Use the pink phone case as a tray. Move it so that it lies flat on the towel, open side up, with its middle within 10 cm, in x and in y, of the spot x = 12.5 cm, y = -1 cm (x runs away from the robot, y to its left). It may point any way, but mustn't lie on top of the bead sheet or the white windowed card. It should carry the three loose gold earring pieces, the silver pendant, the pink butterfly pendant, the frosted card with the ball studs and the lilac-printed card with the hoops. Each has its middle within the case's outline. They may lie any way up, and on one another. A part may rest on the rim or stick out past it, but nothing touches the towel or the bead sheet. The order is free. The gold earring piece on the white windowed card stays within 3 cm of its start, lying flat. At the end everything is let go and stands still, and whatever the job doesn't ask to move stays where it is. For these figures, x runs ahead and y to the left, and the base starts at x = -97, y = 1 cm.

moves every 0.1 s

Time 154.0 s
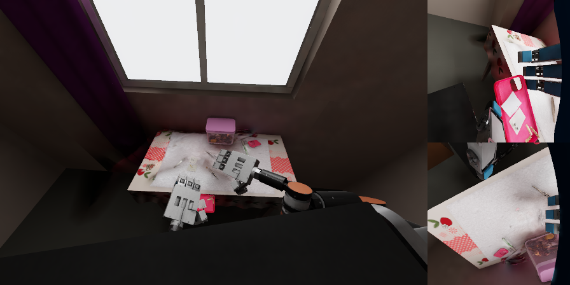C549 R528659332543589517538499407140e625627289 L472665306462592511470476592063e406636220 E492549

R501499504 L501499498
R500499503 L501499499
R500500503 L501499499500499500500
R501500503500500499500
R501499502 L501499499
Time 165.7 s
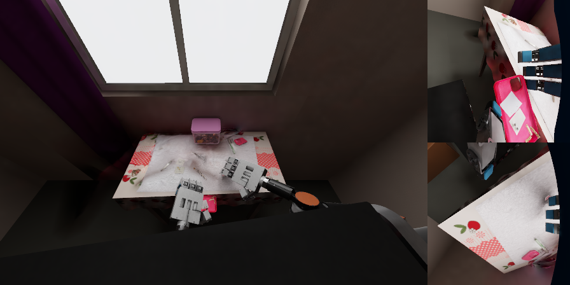C549 R537672325544588516536499407141e634633274 L474677304462592509466476591063e411637219 E492549

R496501487499500500500e495506487
R496501486498501501500e494507486
R494500486
R493500488
R492500488
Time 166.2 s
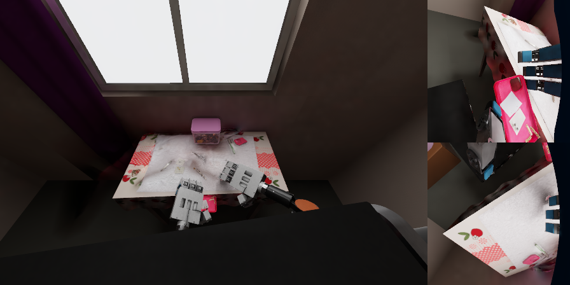C549 R535672318544589514535498406141e631635269 L474677304462592509466476591063e411637219 E492549

R492500488499501500500
R491500488
R490500488
R491500489499500501500
R491500488
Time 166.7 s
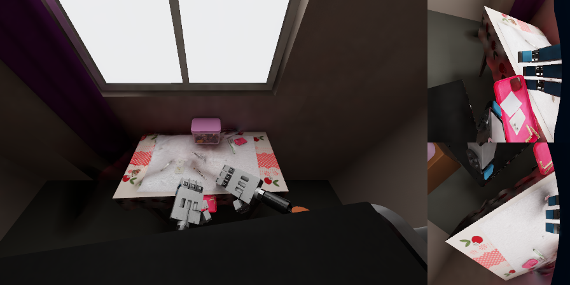C549 R530672313543589512534497406141e626637267 L474677304462592509466476591063e411637219 E492549

R491501488e490504488
R491501489499501500500e489504488
R500500500500500500500 B500500500
R500500500500500500500
R502500503
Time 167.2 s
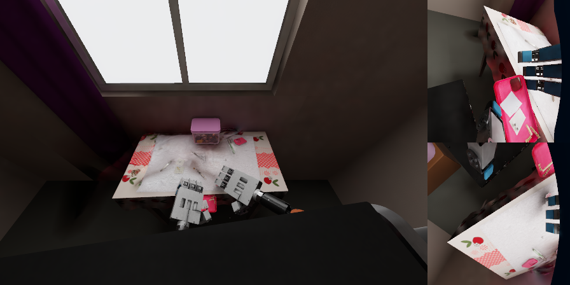C549 R529672312544589513533497406141e624638265 L474677304462592509466476591063e411637219 E492549

R502500503
R501500502
R501487501499500500500
R501475501498500501500
R498484501
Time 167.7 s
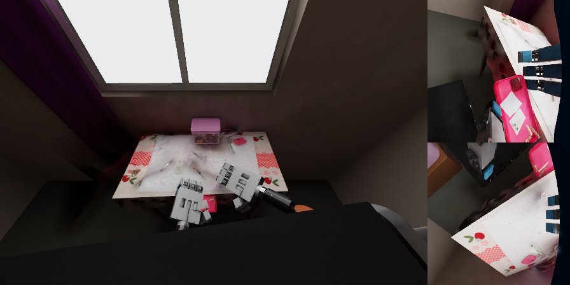C549 R530666313543589511533496406141e624637268 L474677304462592509466476591063e411637219 E492549

R499497500
hold
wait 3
R499502500
R499504499
R500505499
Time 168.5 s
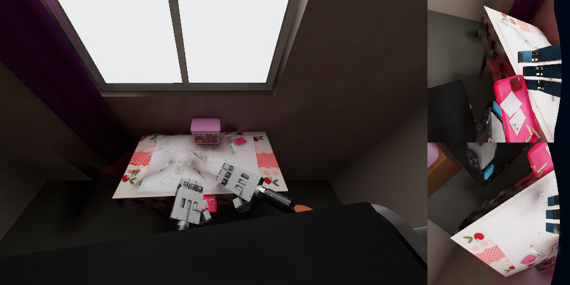C549 R530667312543590511533496406141e624637268 L474677304462592509466476591063e411637219 E492549

R500504499
R500504499
R499504499
R500503499
R500503499
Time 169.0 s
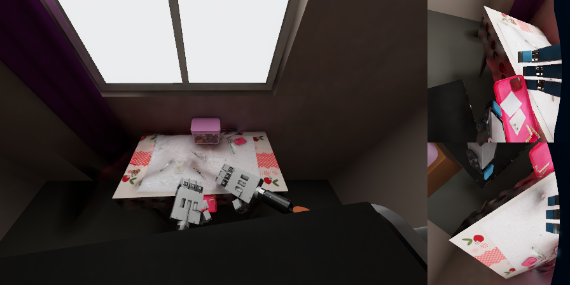C549 R530669312543590511533496406141e624637267 L474677304462592509466476591063e411637219 E492549

R500503499
R500502499
R499502500
R499502500
R500502499
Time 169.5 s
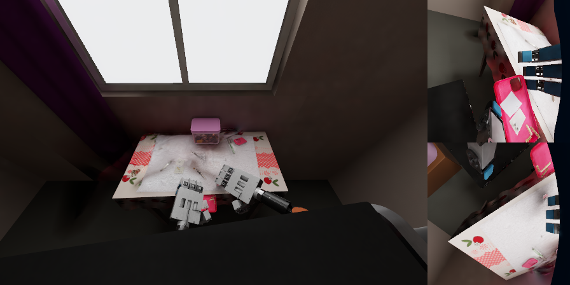C549 R529670312543590511533496406141e624637266 L474677304462592509466476591063e411637219 E492549

R500502499
R500502499
R500502500
R500502500
R500502500
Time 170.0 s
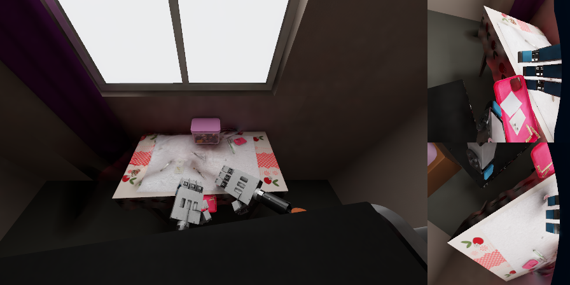C549 R529671312543590511533496406141e625638266 L474677304462592509466476591063e411637219 E492549

R500502500
R500502500
hold
hold
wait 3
R500501500
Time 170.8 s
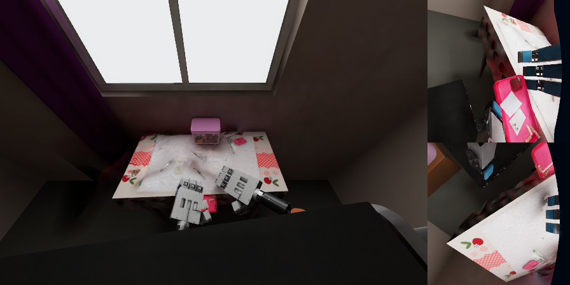C549 R529672312543590511533496406141e625638265 L474677304462592509466476591063e411637219 E492549

hold
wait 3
R499500499
R498500498
R494500494
R491500491
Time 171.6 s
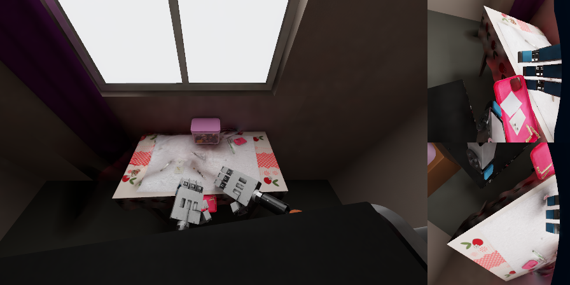C549 R528672310543589512533497406140e623638265 L474677304462592509466476591063e411637219 E492549

R490500489499500500500
R491500489
R494501492
R500500500
R500500500
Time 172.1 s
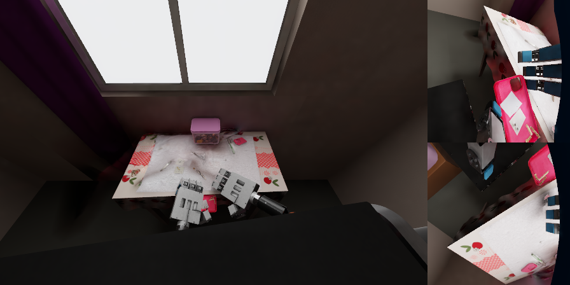C549 R526672308543590511533495406141e621638264 L474677304462592509466476591063e411637219 E492549

R501501501
R502501501
hold
R500487501
R500475500
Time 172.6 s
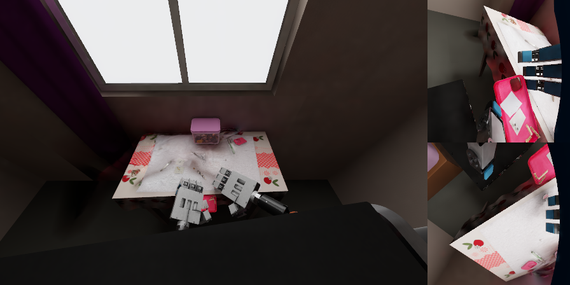C549 R526668308544589511533495406141e621638264 L474677304462592509466476591063e411637219 E492549

R498483500
R499496500
hold
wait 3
R499502499500502500500
R498504498
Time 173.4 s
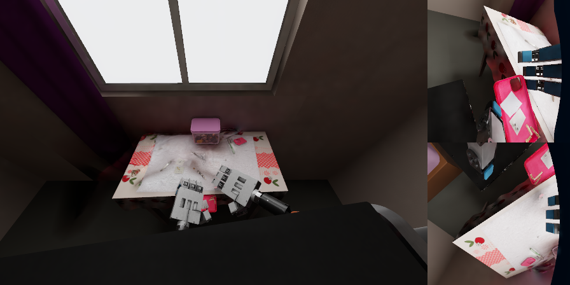C549 R526666308543590510531496405141e619639265 L474677304462592509466476591063e411637219 E492549

R498505498500502500500
R499505498500503500500
R499504498
R498503498500501500500
R499503498500502500500
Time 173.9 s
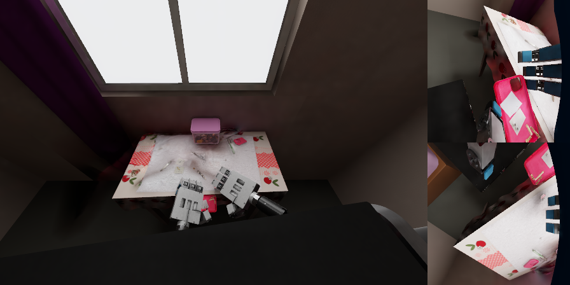C549 R525669307544590509528496404141e617639262 L474677304462592509466476591063e411637219 E492549

R499503498
R499503499
R499503499500501500500
R499502499
R499502499500501500500
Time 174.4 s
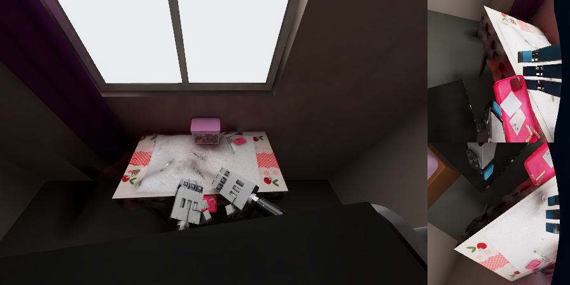C549 R525670307544590508526496404141e617639261 L474677304462592509466476591063e411637219 E492549

R500502499e497501491
R500502498500501500500e496501490
R499502498
R499502500
R500502500
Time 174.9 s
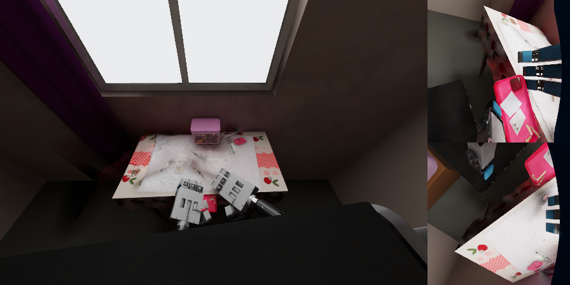C549 R524671306544590507525496403141e616640258 L474677304462592509466476591063e411637219 E492549

R500502500
R500503500
R500502500
Re498501494
Re498501494
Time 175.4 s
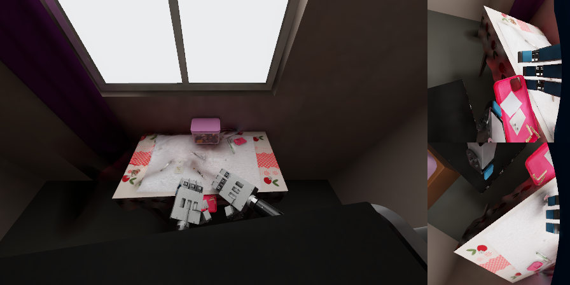C549 R524672306544590507525496403141e616640257 L474677304462592509466476591063e411637219 E492549

hold
hold
hold
R500501500
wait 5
R499501498
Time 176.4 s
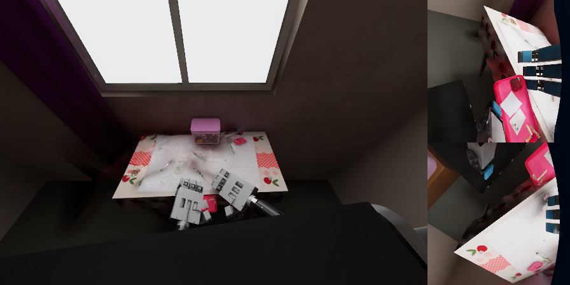C549 R524672306544590507525496403141e615640256 L474677304462592509466476591063e411637219 E492549

R498501497
R496500492499501500500
R493501488
R492501487
R492501487
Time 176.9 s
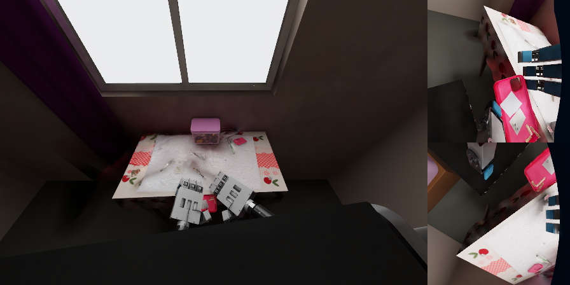C549 R521672302544590507523496403142e613640254 L474677304462592509466476591063e411637219 E492549

R495501492499501500500
R495501491
R493501488
R495501491499500501500
R495500492
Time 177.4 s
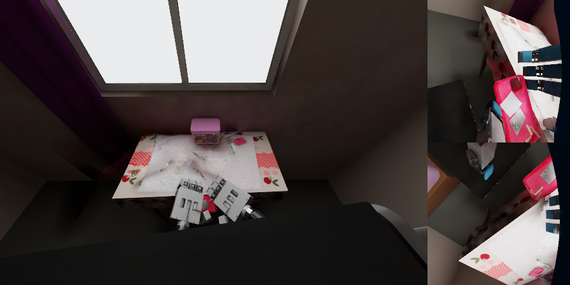C549 R518672297543590505522495403142e610640251 L474677304462592509466476591063e411637219 E492549

R494500490
R495501491
R496501492499501500500
R496500492
R495499492
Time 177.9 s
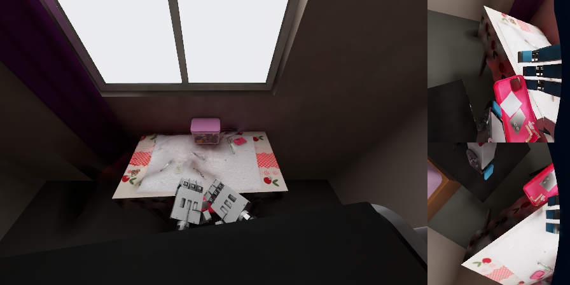C549 R516673293543590504522494403141e607640248 L474677304462592509466476591063e411637219 E492549

R497500495
R500493497
R501486497
R506484502
R511484506
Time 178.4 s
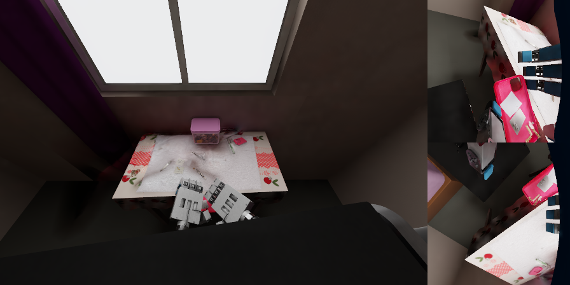C549 R518667292543590504522494403141e606640247 L474677304462592509466476591063e411637219 E492549

R507491504
R501498501
hold
hold
R503500506
R505499512
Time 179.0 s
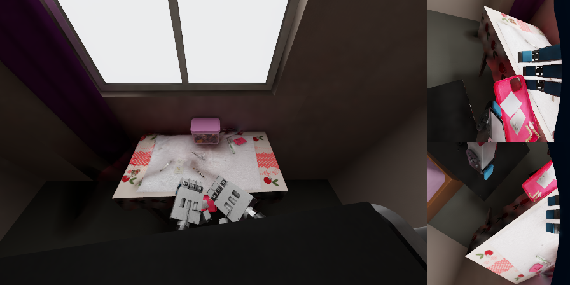C549 R519666294543590504522494403141e607640248 L474677304462592509466476591063e411637219 E492549

R505499513501499500500
R505499513
R505499513e506499517
R505499513501499499500e506499518
R505499514
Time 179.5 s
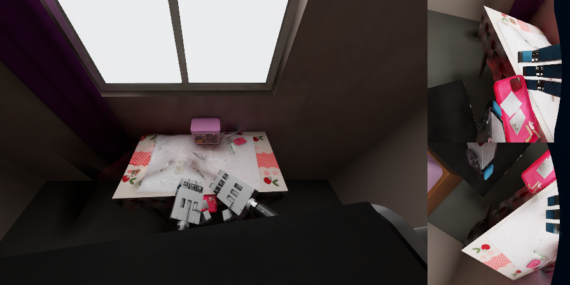C549 R522666301544590506523495403141e610640255 L474677304462592509466476591063e411637219 E492549

R505499513
R503499508
R503499508
R505499511501499500500
R505499513e508497516
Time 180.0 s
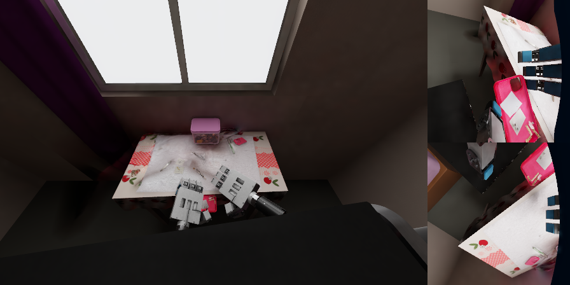C549 R524665307544590507524495403141e613640259 L474677304462592509466476591063e411637219 E492549

R505500513501499499500e507497517
R505499513
R505499513
R505499513501500500500
R505499513501499499500
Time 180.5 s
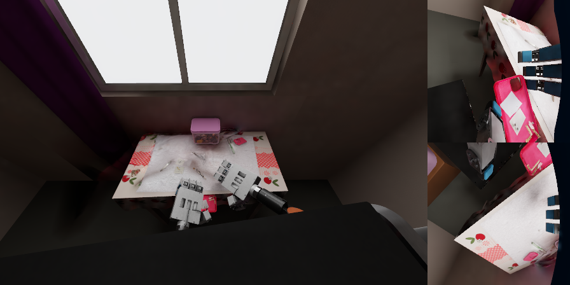C549 R527665314545589509526496403141e616638266 L474677304462592509466476591063e411637219 E492549

R504500508e505497512
R503499508e506496512
R505500512501499500500
R505500513
R506500513501500499500
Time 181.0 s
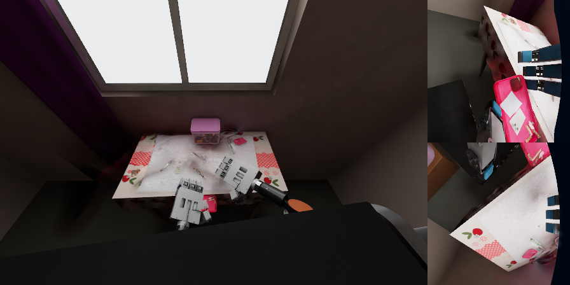C549 R529665320545589510527497404141e620637271 L474677304462592509466476591063e411637219 E492549

R505500513
R505500513501499500500
R506500513
R506500513501500499500e507494513
R503499508e505495511
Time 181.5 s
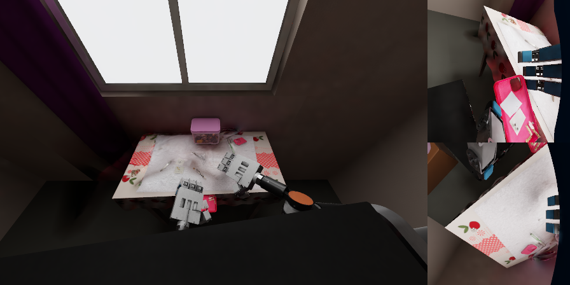C549 R532665326546588512528498404141e623635276 L474677304462592509466476591063e411637219 E492549

R503499509
R505500512501499500500
R506500513
R506501513501499499500
R505500513
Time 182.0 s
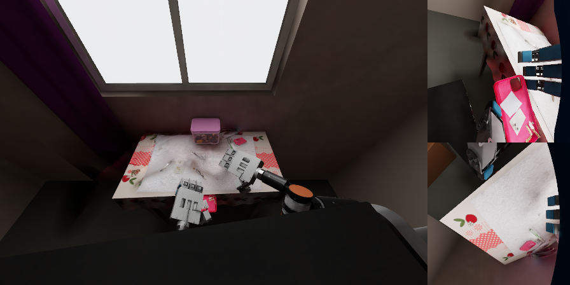C549 R534666332546588514529500404141e626632280 L474677304462592509466476591063e411637219 E492549

R505500513
R505500513
R505500512501499499500
R503500508
R503500507
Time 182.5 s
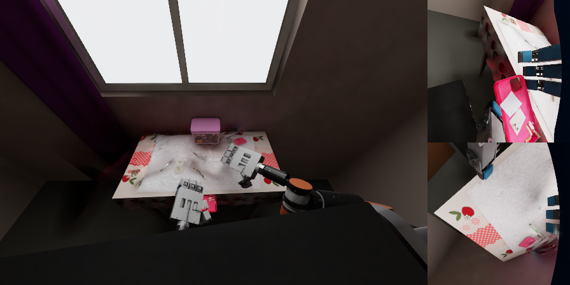C549 R537666338547587515530500405141e628631282 L474677304462592509466476591063e411637219 E492549

R503501509e506494508
R503502509e506494508
R504501509
R503501508501499500500
R502501507
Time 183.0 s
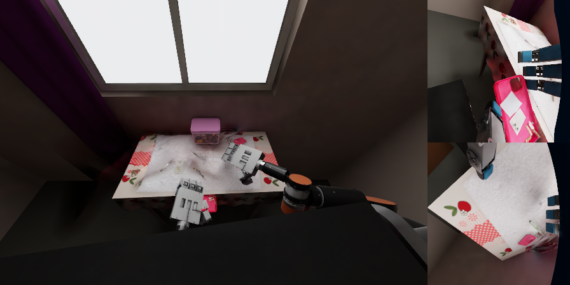C549 R538667343547587516531501405141e631628285 L474677304462592509466476591063e411637219 E492549

R503501506
R502501505
R502501505
R502500504
R501500504501499499500
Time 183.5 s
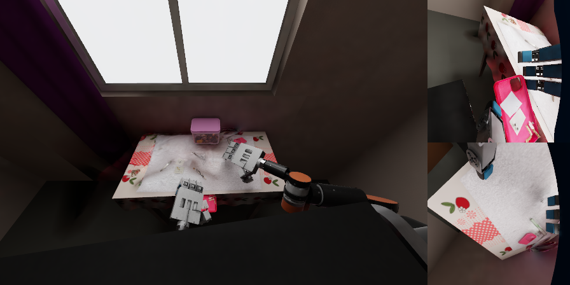C549 R539667345547587516531501405141e631628286 L474677304462592509466476591063e411637219 E492549

R501500504
R501500503
R501500503
R501500503
R501500502
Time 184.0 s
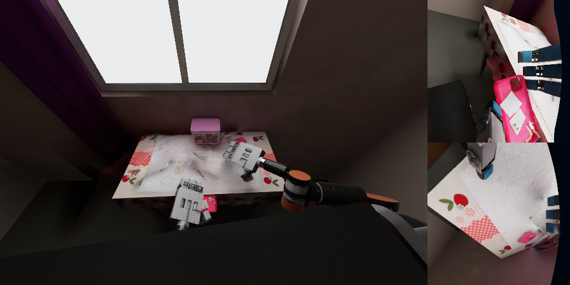C549 R540668347547586517532501405141e632627287 L474677304462592509466476591063e411637219 E492549

R501500502
R501501503
R501501503
R501500502
R500500502
